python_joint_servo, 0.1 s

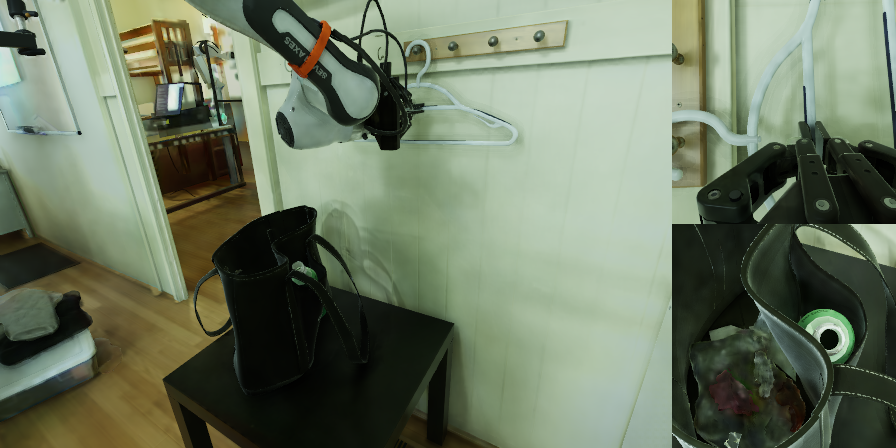R joints 10 47 -14 -81 -144 140 72, 903 -71 110, 93 -37 1, 1 1 -100, 9. Camera 80 -410 191, 75 55 -38, 56 -82 -8
arm.servo_j([0.181, 0.814, -0.250, -1.407, -2.518, 2.445, 1.251])
arm.gripper.move(0.009)

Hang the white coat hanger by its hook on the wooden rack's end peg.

arm.servo_j([0.172, 0.842, -0.242, -1.368, -2.483, 2.458, 1.210])
arm.gripper.move(0.000)
